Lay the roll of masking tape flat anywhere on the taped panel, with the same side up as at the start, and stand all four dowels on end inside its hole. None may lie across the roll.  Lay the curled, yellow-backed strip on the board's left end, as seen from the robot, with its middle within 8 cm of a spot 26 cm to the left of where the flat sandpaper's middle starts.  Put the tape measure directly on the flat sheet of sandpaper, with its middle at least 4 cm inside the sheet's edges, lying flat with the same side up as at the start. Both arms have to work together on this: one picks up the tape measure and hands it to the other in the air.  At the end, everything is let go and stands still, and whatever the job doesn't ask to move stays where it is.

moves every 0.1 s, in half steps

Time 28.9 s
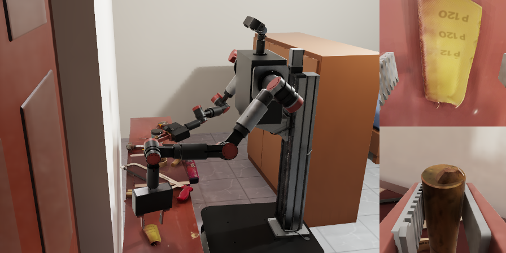C520 R457687718417518447446498584022e554672821 L468708561493599515592500540066e538637575

R498524504
R497522506
R497522506
R496520504
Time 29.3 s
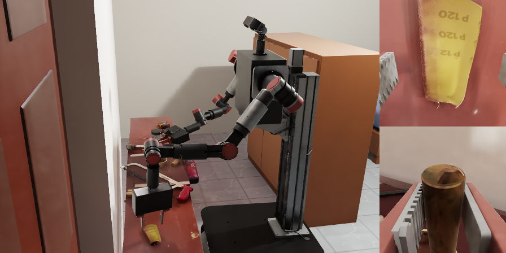C520 R456691719417518447446498584022e556673820 L468708561493599515592500540066e538637575

R498516502
R500510502
R500508502
R500504500500500498514
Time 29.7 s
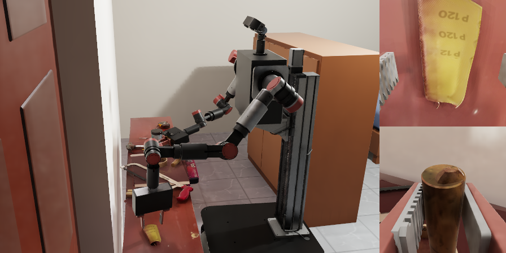C520 R456694720417518447446498584025e557673819 L468708561493599515592500540066e538637575

R500500500500500498512
R500500500500500500506
hold
hold
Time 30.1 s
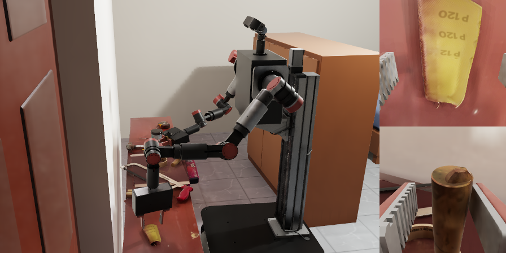C520 R457694719417518447446499584034e557673819 L468708561493599515592500540066e538637575

hold
R504496502
R506492505
R509486507
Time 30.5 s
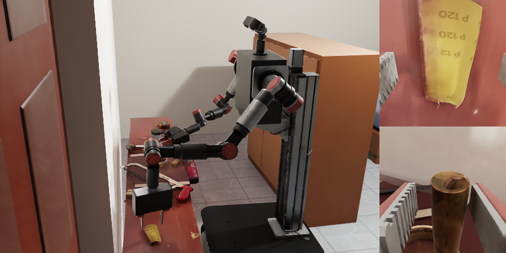C520 R457692720417518447446499584034e557673820 L468708561493599515592500540066e538637575

R515482510
R517482510
R515484510
R515484510
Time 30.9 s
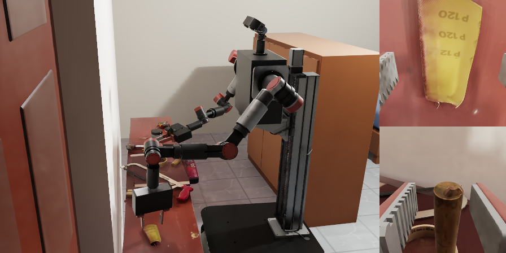C520 R460688722417518447446499584034e558672824 L468708561493599515592500540066e538637575

R515482510
R515482512
R517482512
R513488508
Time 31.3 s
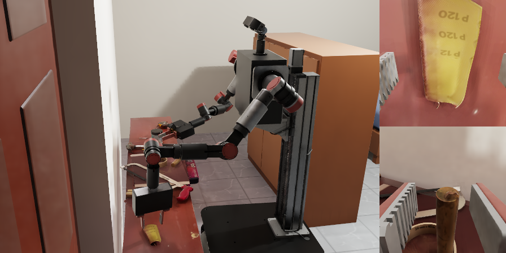C520 R464684724417518447446499584034e559671827 L468708561493599515592500540066e538637575

R509492505
R504496504
hold
hold
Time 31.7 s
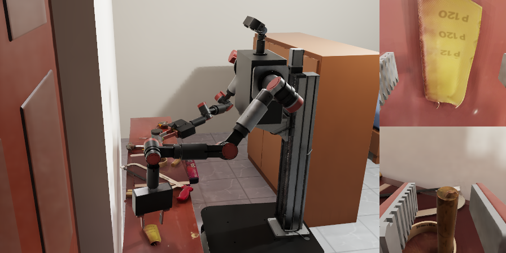C520 R465684725417518447446499584034e560671828 L468708561493599515592500540066e538637575

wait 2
R496496502498502498500e500502496
R483488508491510495500e500504486
R466478516481520490500e499508474
R453468527476528483500e499512460
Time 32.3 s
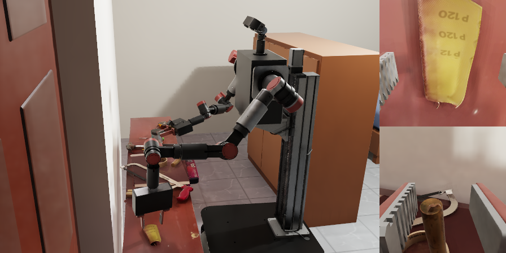C520 R459680728413519454455510589034e559672824 L468708561493599515592500540066e538637575

R445466538466534476500e500514450
R446472548459540471500e501514440
R452480555453546467500e500512430
R463494560446550460500e501510422
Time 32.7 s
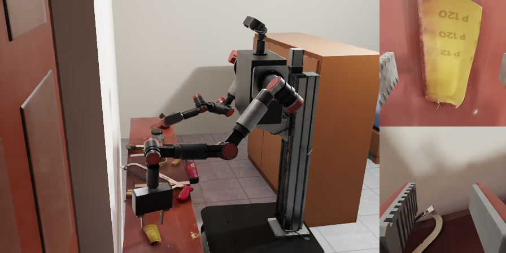C520 R448675740407529477492546588034e560675811 L468708561493599515592500540066e538637575

R477510564441552453500e503506416
R498526556437552449500e506502412
R521542545436552446500e508498410
R543556531436552443500e510492413
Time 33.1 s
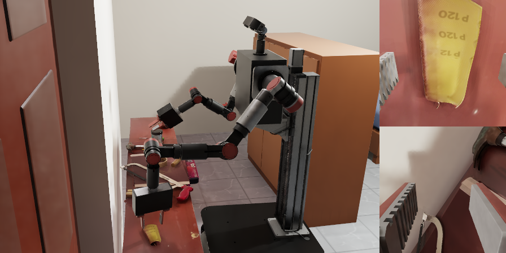C520 R449682752418557493546573550034e561675792 L468708561493599515592500540066e538637575

R563560511434550438500e510488411
R580560491436544439500e512482415
R591554474442540439500e513480423
R599544461446536440500e512478429
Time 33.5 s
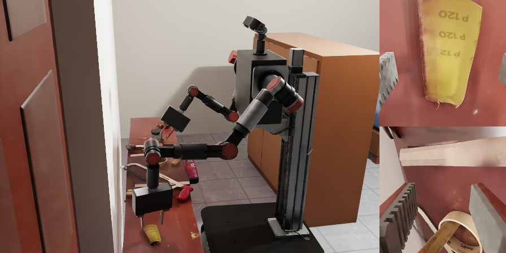C520 R467695749448584483585552497034e563671775 L468708561493599515592500540066e538637575

R602532453450530444500e513476437
R596520450457526449500e512478445
R586510451465520454500e509478455
R571502458472514463500e506482464
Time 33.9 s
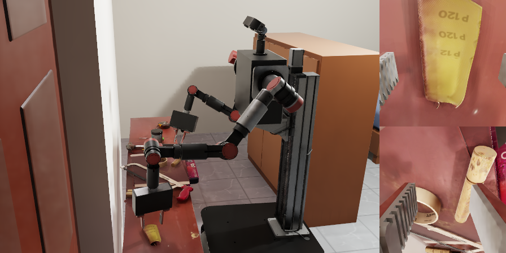C520 R487699739476590463594513469034e566667764 L468708561493599515592500540066e538637575

R554498468479510473500e507486473
R530498481488506485500e504492484
R511500493495502493500e501496494
hold
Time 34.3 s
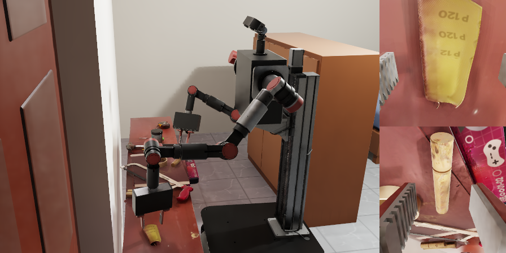C520 R493699736484589457594500465034e566665761 L468708561493599515592500540066e538637575

hold
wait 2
L498500500496506502500e502502500
L492500499487520505500e504508502
L485504504479540506500e505514507
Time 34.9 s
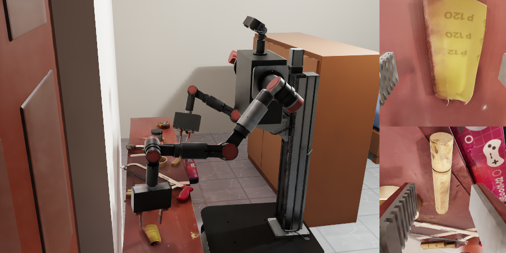C520 R493699736484589457594500465034e566665761 L466707561492599509595505529066e539638575

L476506517471558509500e509520509
L468502535464572512500e513528510
L465504558462586512500e517532512
L466504589462594512500e516534516
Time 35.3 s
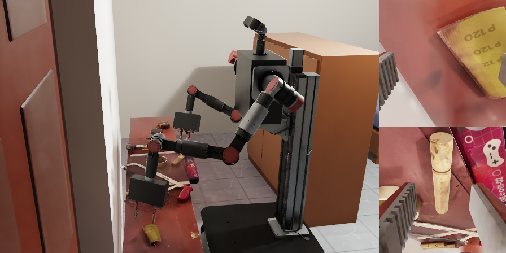C520 R493699736484589457594500465034e566665761 L459707571482598489594514468066e542644577

L470504619464602514500e520536516
L484506643468602513500e522536517
L498506657473598511500e520534518
L514502663479592512500e520532518
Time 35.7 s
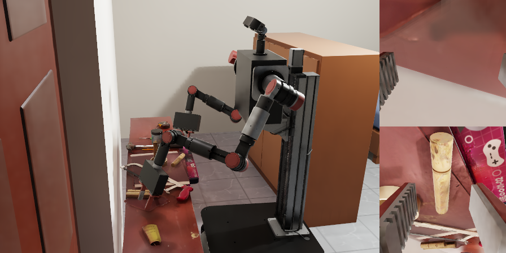C520 R493699736484589457594500465034e566665761 L456707602463592489543506410066e546651581

L528498660485582512500e522530517
L535498639489568511500e519524512
L531498602493550509500e513516510
L520498559497528506500e509510505
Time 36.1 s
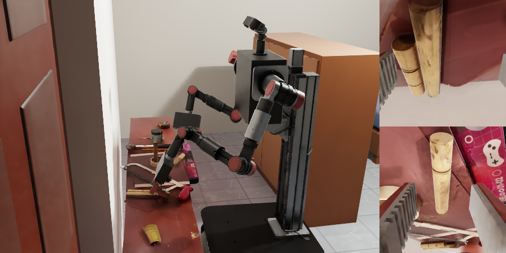C520 R493699736484589457594500465034e566665761 L462707628453588501498501400066e549655584

L510500521498510502500e502504502
hold
hold
hold
hold
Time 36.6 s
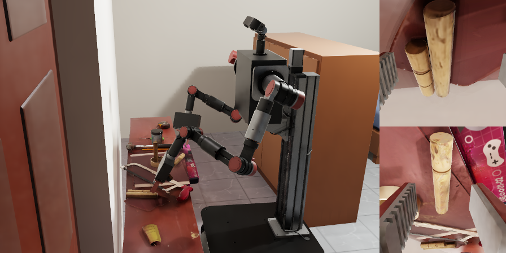C520 R493699736484589457594500465034e567665761 L462707630453588502496500400066e550656584

R498504498500500500508 L498504500500500500490
R496510496500500500508 L498506500500498500490
R497518492 L500510502500498500481
R495524489 L500514504500500500484
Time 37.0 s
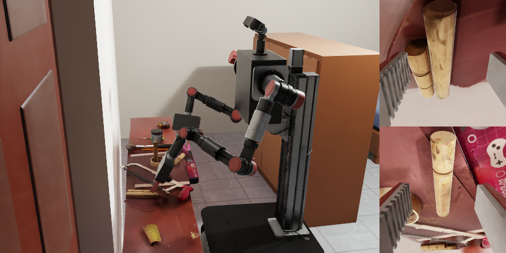C520 R492702735484589457594500465042e567665761 L462708630453588502496500400047e550656585

R495526489 L498516504500500500492
R495526489 L498518504e508514517
R495524491 L498518502e510514517
R495524491 L500518504
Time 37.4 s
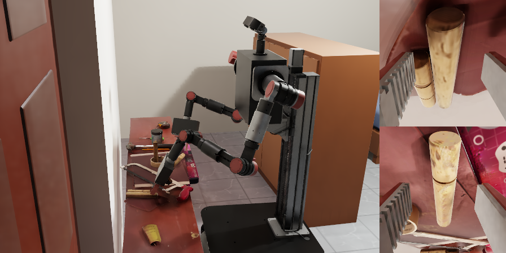C520 R491707733484589457594500465042e568665761 L462712631453588502496500400043e551658587

R496526498 L500516502
R498526502 L500516502
R500524502 L500516500
R500524504 L500516500
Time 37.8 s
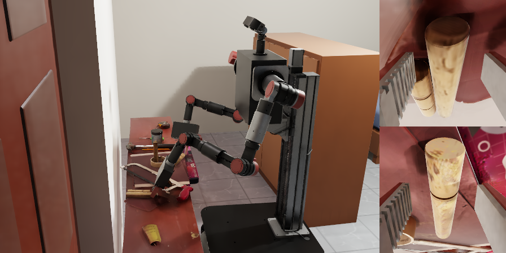C520 R490712732484588456594500465042e570666761 L461715631453588502496500400043e552659587

R500524502 L500516500
R500522500 L500512500
R502518500 L500510500
R502514502 L500508500
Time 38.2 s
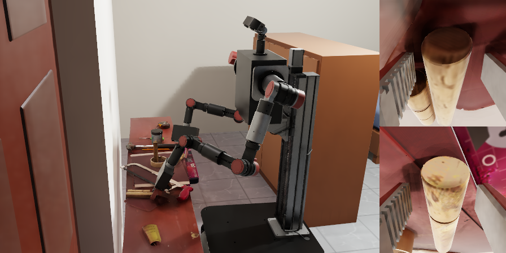C520 R490716732484588456594500465042e571666762 L461718631453588502496500400043e553660588

R500506502500502500490 L500504500500500500490
R500502500500502500490 L502502502500500500490
R500500500500500500481 L502500500500500500481
R500500500500500500481 L500500500500500500481
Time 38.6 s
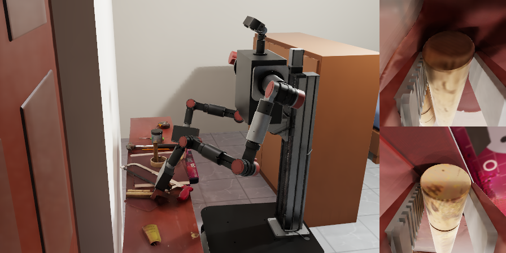C520 R490717732484588456594500465024e571666763 L461718631453588502496500400025e553660588

R500500500500500500483 L500500500500500500482
R500500500500500500484 L500500500500500500484
R500500500500500500490 L500500500500500500490
R500500500500500500490 L500500500500500500490
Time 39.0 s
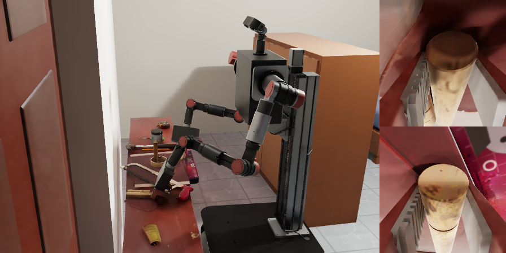C520 R491717732484588456594500465022e571666763 L461718631453588502496500400023e553660588

R500494500500500500490 L500490500500500500490
R500488500 L500482500
R500486500 L500476500
R500484500 L500472500e495500506
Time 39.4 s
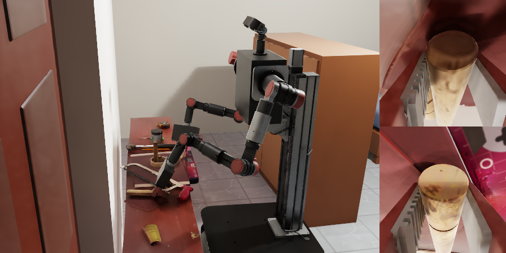C520 R491715733484589456594500465022e571666762 L462715631453588501496500400023e552660588

R500482500 L498472500e495500506
R500482500 L500474498
R498482500 L500472500
R498480498 L500472500
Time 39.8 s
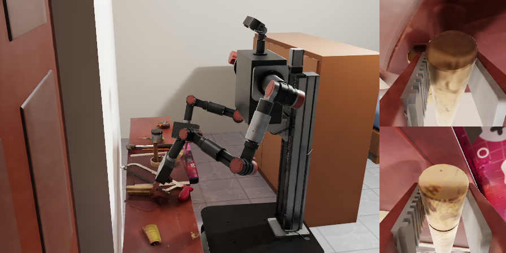C520 R491711733484589456594500465022e570666762 L462709631453588501496500400023e551659588

R500482498 L498474500
R500484500 L498474500
R500484500 L500474500
R500484500 L500476500
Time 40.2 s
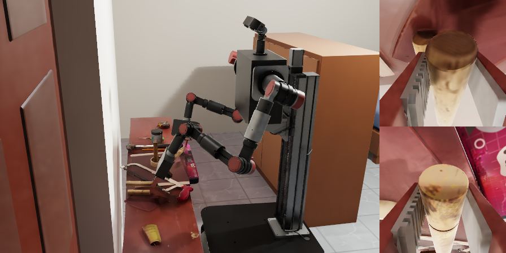C520 R491708733484589456594500465022e569666761 L462703631453588502496500400023e550657588

R500492500 L500488500
hold
hold
hold
R496498500504496504490e498500502
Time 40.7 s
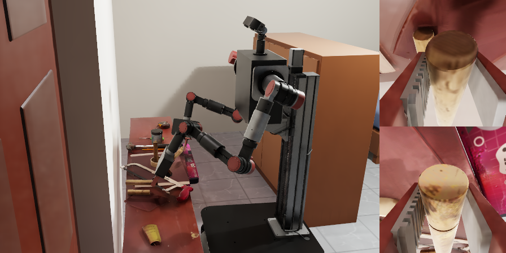C520 R491707733484589457594500465022e568666761 L462702631453588502496500400023e549657588

R484492502511488513490e495504508
R469482507517476524490e490508515
R456472511526466535490e485512523
R447464508535458544490e483514528
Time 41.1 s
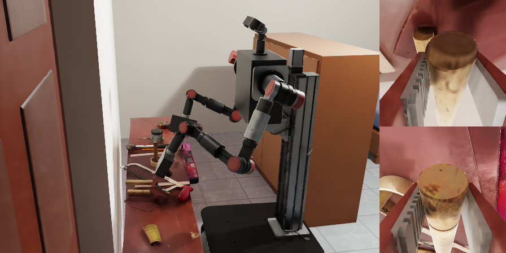C520 R483702733473590466596525487022e566667765 L462702631453588502496500400023e549657588

R441454505544450553490e480516536
R441446501550442556490e477516542
R447442492554438556490e473516545
R453440485560436557490e472514549
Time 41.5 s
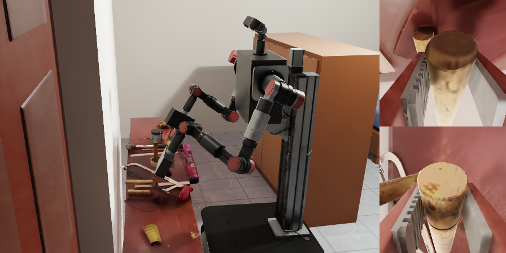C520 R471690733447583482571555544022e561671773 L462702631453588502496500400023e549657588

R464442478564436556490e470512551
R477448469564438554490e472510553
R488454466563440551490e472510555
R500464466559444545490e474506551
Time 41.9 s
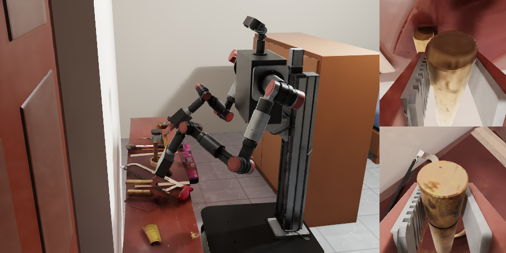C520 R467680726424564486517539590022e555673784 L462702631453588502496500400023e549657588

R508476465556450540490e477504546
R512484469550458536490e479502542
R515492474541466527490e482500534
R512496481530476519490e487498525
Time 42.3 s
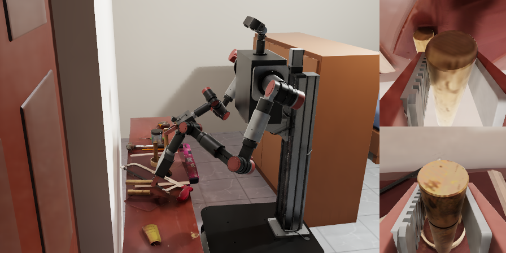C520 R470676719415550482482506598022e551673792 L462702631453588502496500400023e549657588

R509500491517486512490e492500515
R502500498506494505490e497500508
hold
hold
